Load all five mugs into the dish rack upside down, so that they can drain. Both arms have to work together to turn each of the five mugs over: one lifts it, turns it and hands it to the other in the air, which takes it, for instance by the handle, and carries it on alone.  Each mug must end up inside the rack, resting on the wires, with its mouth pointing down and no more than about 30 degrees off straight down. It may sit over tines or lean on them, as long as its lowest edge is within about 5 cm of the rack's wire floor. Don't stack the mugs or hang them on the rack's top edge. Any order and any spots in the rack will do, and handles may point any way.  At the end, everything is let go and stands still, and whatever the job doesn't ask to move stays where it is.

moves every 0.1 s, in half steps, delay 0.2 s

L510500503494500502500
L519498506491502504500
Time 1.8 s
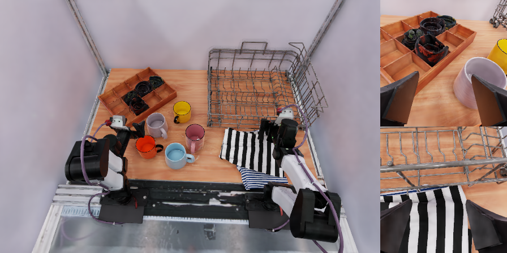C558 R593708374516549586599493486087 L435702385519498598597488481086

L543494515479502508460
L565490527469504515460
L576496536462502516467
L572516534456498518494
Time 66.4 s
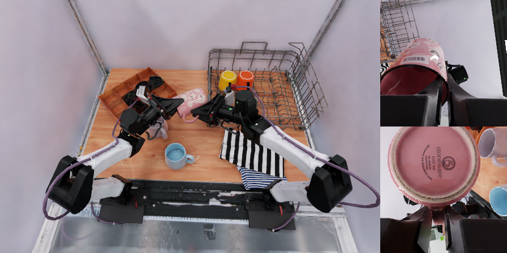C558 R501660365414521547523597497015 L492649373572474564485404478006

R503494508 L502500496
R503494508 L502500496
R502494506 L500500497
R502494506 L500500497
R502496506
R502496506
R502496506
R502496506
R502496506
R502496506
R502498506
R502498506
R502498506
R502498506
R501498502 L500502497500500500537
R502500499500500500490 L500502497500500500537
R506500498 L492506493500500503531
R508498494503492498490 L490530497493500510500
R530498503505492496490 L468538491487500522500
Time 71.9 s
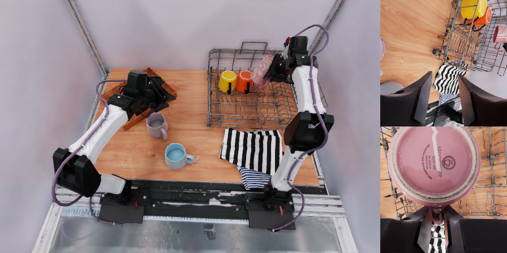C558 R589674425491573567595528483015 L479673389544562565566428524043

R511500529503470488490 L441620491458494561500
R497496520504470492490 L441614484460496554500
R499502518502472489490 L437622482457494559500
R496504518502474486490 L435622479456494562500
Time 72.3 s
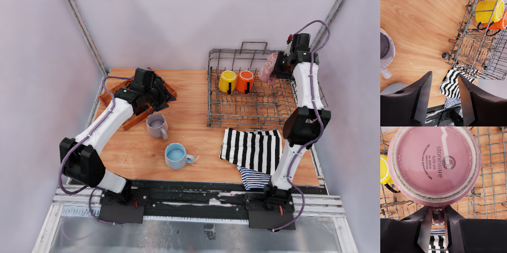C558 R598676431501574567597515481015 L479679393535571562572438530043

R492500523504472485490 L436618480456494562500
R487500522505472486490 L434622474456494565500
R479496523507472490490 L429620468453494564500
R474488522510472493490 L428612463455496563500
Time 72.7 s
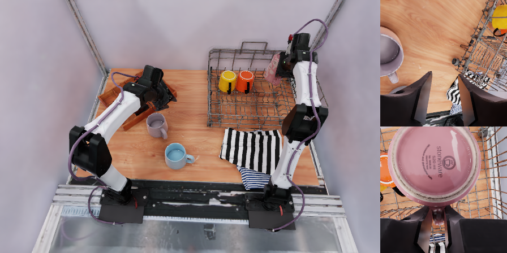C558 R605680433512575565598502480015 L478686396524578557578449536043

R468482524512472496490 L428604463457496559500
R460484520510472500490 L426596457460498557500
R453488517508470504490 L427590455460498554500
R448494514506470508490 L428584453460498554500
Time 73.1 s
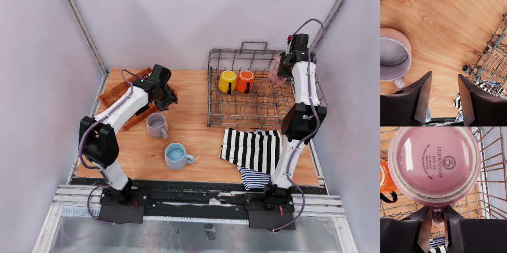C558 R609680435519573566597493479015 L477692398513584552582462542043

R444496512504468509490 L428584453460498554500
R441498511504468512490 L430580452462500550500
R440498510504468512490 L429576448463500547500
R440498510502468513490 L429570448465500543500
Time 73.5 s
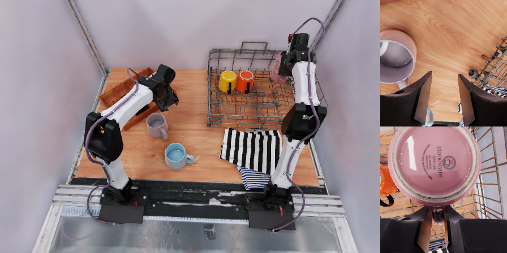C558 R610679435521572566597491478015 L477696398506587549585469544043

R443500507502470513490 L430564450465500541500
R445498506503474515490 L433562450467500539500
R449498505503478515490 L433562450467500539500
R455492503503482515490 L433562450467500539500
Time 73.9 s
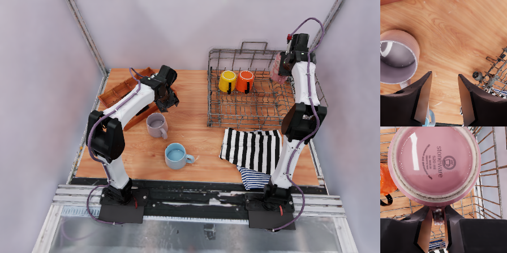C558 R609680436519572567598490483015 L476697398504588548585472544043

R468482504505486514490 L433562450467500537500
R480478503506490511490 L438556449469502535500
R488478501505494506490 L444540452473502527500
R494478499505498504490 L455526456478502521500
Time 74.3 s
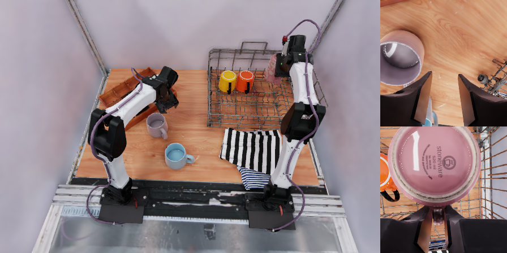C558 R604682436510573568599495490015 L474701397498590544587480546043

R500480497 L466518461482500516500
R503484498 L475516466486500511500
R503484498 L483512473488498507500
R502484496 L489510481490498503500
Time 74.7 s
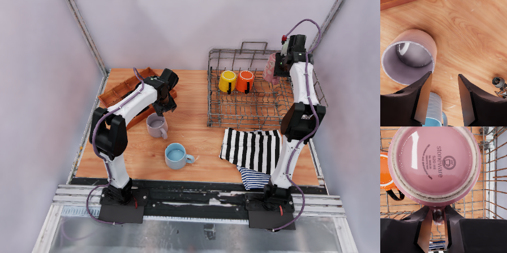C558 R603682437508573568600497492015 L470703394491592539589490545043

R500486497 L493506488493498500500
R502488496 L498504494
R502492496 L503504498
R502494496 L506502501
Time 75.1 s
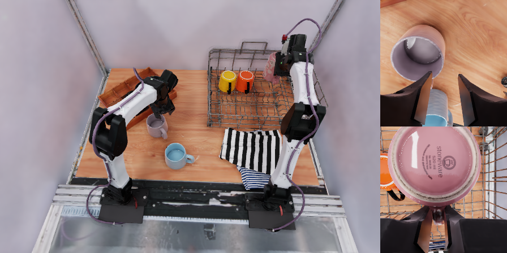C558 R603681437508572569600497492015 L468704392488593535588494546043

L506502501
L507500502
R502506499 L507500502
R502508499 L507500502
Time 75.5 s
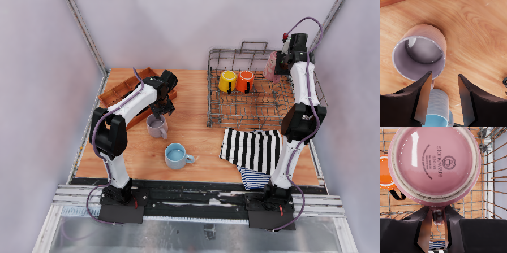C558 R603679437508571570600497492015 L468704391488593535589494546043

R500508500 L505500504
R502508499 L505500504
R500508500 L502498503
R500508500 L502498503
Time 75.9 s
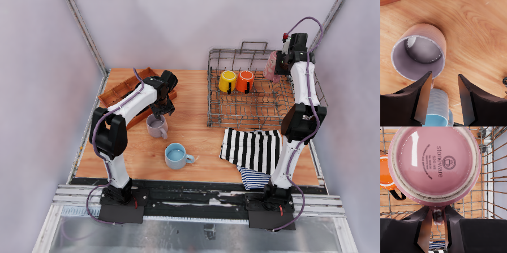C558 R603679437508571570600497492015 L468705391489593534589494546043

R500508500 L502496503
R502526499 L500502507
R503544498 L500508510504500499500
R505572496496500498490 L496524515
R504584499498502497490 L493542518503502500500
R506556508 L491538514
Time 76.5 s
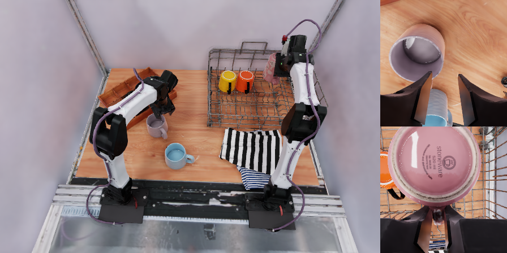C558 R602685435508574567600497492015 L469705392490593535588492546043

R506542515508502494490 L493542515
R507530520511500494490 L496542515506504501500
R505518521512500493490 L498532511506506501500
R505526514509500496490 L497530510503506500500
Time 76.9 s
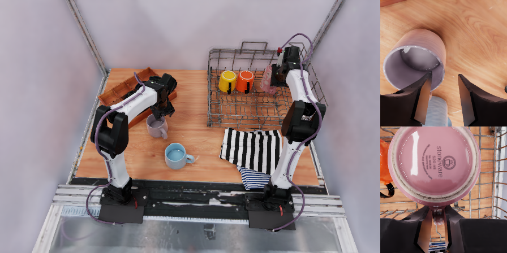C558 R603697434509576564599496491015 L468712393489593535588492547043

R504526512506500495490 L498522511
R503524510506500495490 L497518510
R503522510506500495490 L495518504
R502524509508500497490 L497514502
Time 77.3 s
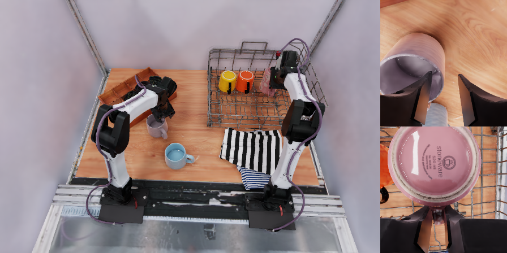C558 R604702434510576564599496490015 L468716394490593536588491546043

R500522507506498498490 L497510502
R499522506 L496508501
R498524501 L494508499
R497530500 L496506498
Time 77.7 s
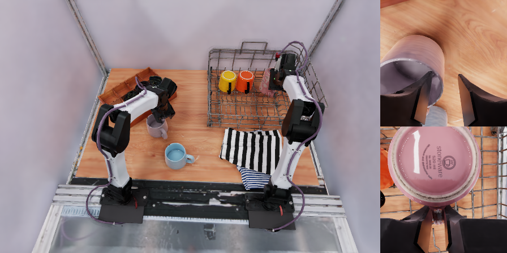C558 R604703435511574567599495490015 L468717395490592537588491546043

R498534497 L494504499
R496536495 L494504499
R497538492 L496504498
R496536491494498499490 L496504498
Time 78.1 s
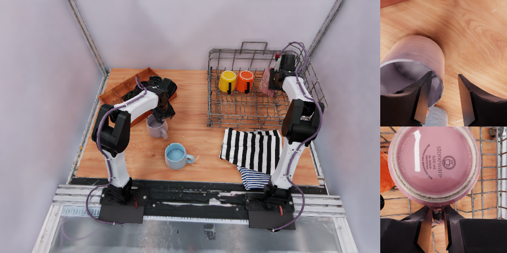C558 R604704436511572569599495490015 L468717395490592537589491546043

R496536488493498500490
R496536488493498500525 L500500500501500502460
R495536486490498500525 L500498500500500500460
R497536485490498500522 L500500500500498500472
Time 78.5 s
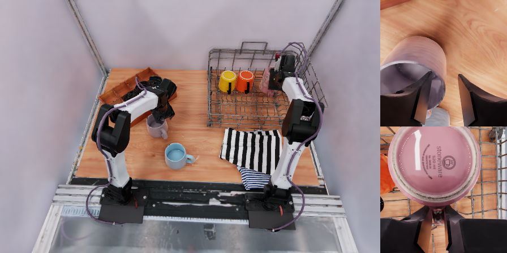C558 R604704437511571570599495490016 L467718394490593537589492545029

R495542479486498501500
R496542481486500501500 L499500498500498500495
R495532484488500501500 L499500498500498500495
R496526488490500500500
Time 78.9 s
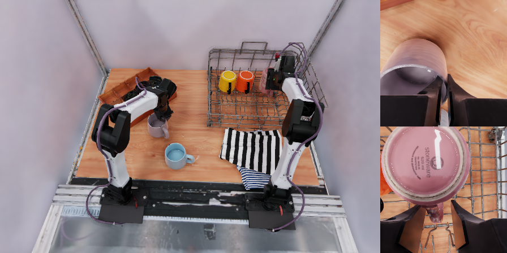C558 R604705437511571570599495489039 L467718395490592537589491544006

R496526488491500502500
R497522490493500500500
R498520491493500500500
R499516496
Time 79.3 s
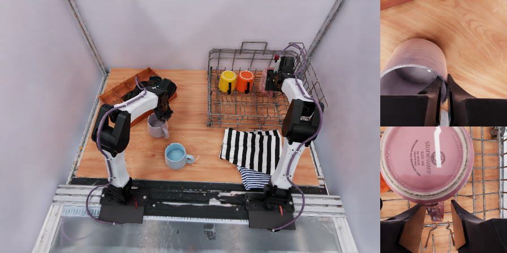C558 R604706436511572569599495490039 L467718395490592537589491544006

R499510498
R500508500
R501506502
R502506503
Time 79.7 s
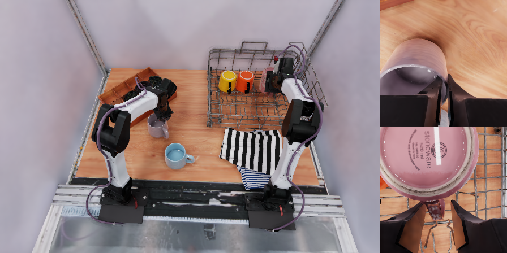C558 R604707435511573567599495490039 L467718395490592537589491545006

R502506503
R502506503
R502504503
R502498503
R502494503
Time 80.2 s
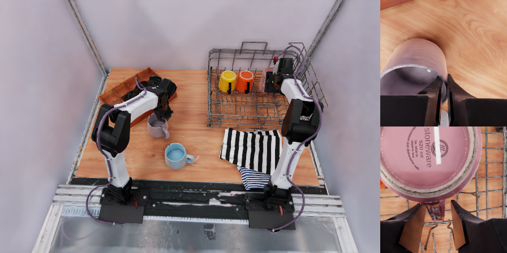C558 R604709435511574566599495490039 L467718395490592537589491545006

R502494503
R501494504
R500486497500500500500 L501490502
R498480491497500500500 L502478506503500500495
R497442482497500502500 L504454505503500498495
R497406475 L502428503
R491372467500498513500 L507392500511502484495
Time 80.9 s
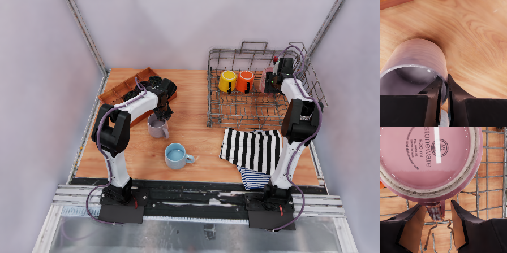C558 R603708434511575565599495490039 L467718395490592537589491545006

R486350458501496522500 L515358504520504473495
R468354439502494533500 L529328506532506456495
R473388443501496529500 L527348510531506462495
R462408431499496536500 L534344509532508456495
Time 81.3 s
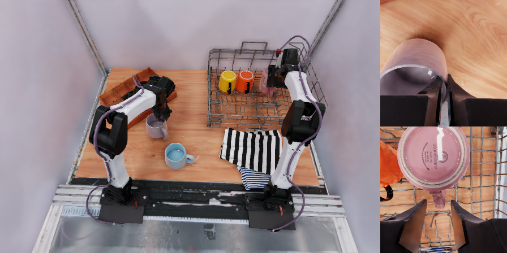C558 R602693433506576565600499492039 L467709391495593536588487546006

R450430432499496536500 L539358506531510457495
R437442428500496540500 L542358503528510454495
R433442426501496539500 L545350504533510453495
R428444419503496538500 L546354506534508452495
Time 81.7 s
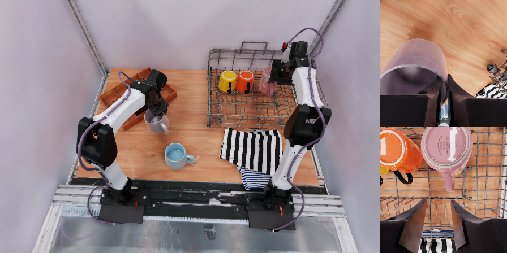C558 R597684426494577564599512494039 L469695389510589544585470542006

R423446423503496538500 L548360504536508451495
R421454424503494538500 L548368507536508451495
R420452425503494538500 L548380507538510450495
R413454425503494540500 L548394507539510449495
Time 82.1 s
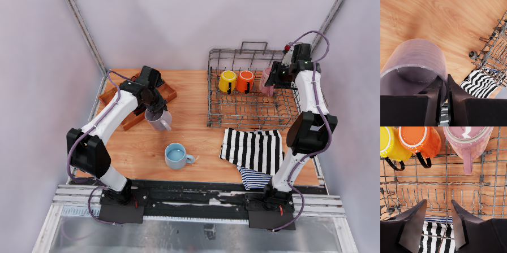C558 R589679416483575564596526494039 L472683387523583550580454539006

R412452428503492538500 L546404506538510450495
R410452429504492539500 L549400509541510447495
R412452428504492539500 L551390512544512445495
R416454430504494539500 L552382514547512446495
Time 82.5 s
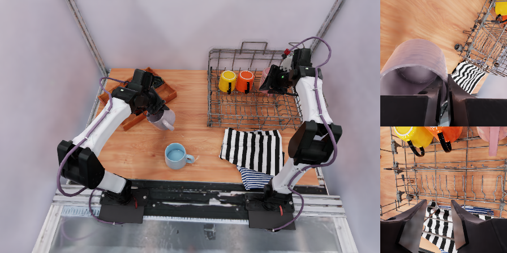C558 R579676406471573562592540496039 L475680383536576554572441535006

R414452431506494538500 L552378514548512444495
R414450434507494540500 L553374511550512443495
R417452435506492538500 L552374509548512444495
R417452435506492538500 L549370506550514443495
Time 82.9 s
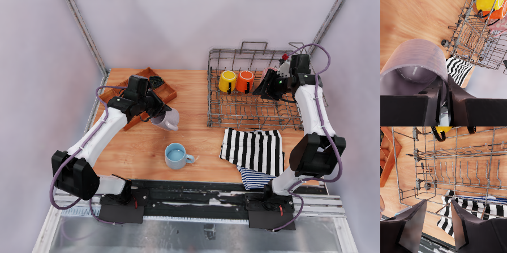C558 R569672396460568561585553497039 L478677381547564560561427530006

R418454433506492538500 L551364505552514442495
R418458433506494538500 L550364503553514444495
R420456432504494539510 L547360500553514444495
R421454434504494539510 L548356497554516442495
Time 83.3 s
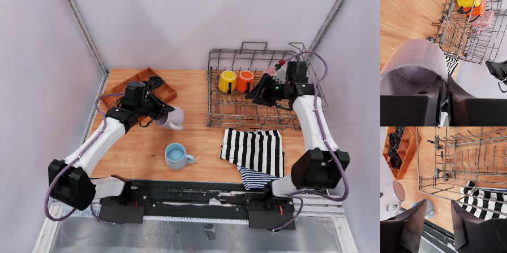C558 R558668386449561560576565499039 L482674380557551565548416524006

R424454437504492539507 L546356496557516443495
R422456435504492539500 L547354490557516443495
R443464453503494530500 L543356491553516451495
R464472472504496522500 L536358491549516462495
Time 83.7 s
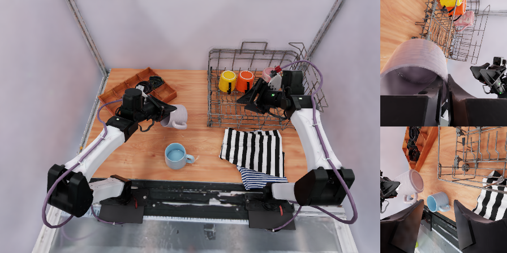C558 R548664377440553560566575500048 L484672380563536569534408518006

R462472469504496522500 L535354487552516459495
R451476457502494526500 L534358482554516455495
R431470437502492533500 L538360474556516448495
R423460433505492536500 L540358470557516446495
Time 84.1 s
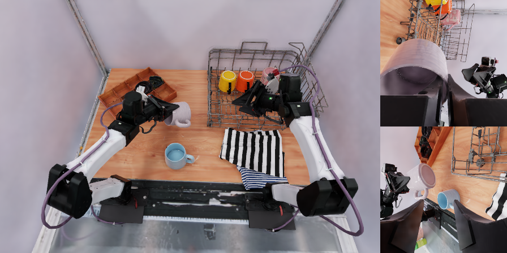C558 R542662373435548559559580500048 L487669380567525570524404512006

R445462456504496529500 L534354475554514452495
R470472480504500519500 L524354482552512459495
R476478488503502520500 L518358484552510459495
R463484480502502523500 L519368481551510455495
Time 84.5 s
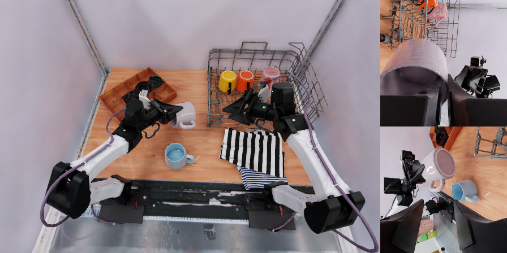C558 R532658364427539556549587504048 L491666377571512569512401504006

R451484471502498526500 L522378476550510453495
R450476472503498528500 L521380475550510453495
R461472484505500526500 L517370475551508455495
R475476493505502521500 L508364477551506458495
